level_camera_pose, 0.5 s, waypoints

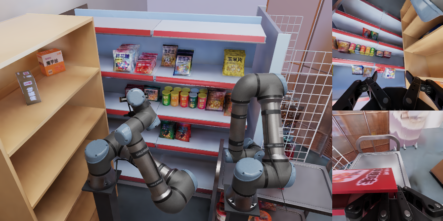R 687 1138 1042, 72 67 -18, -27 3 -96, 13. L -176 668 1167, -16 50 85, -98 5 -21, 88. Camera 1272, 0 54 84, 100 0 0
R672784511572567482473503404013 L456667542484550585402505479088

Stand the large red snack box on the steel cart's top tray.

R672786511572567482473504404000 L456667542484550585402505479087
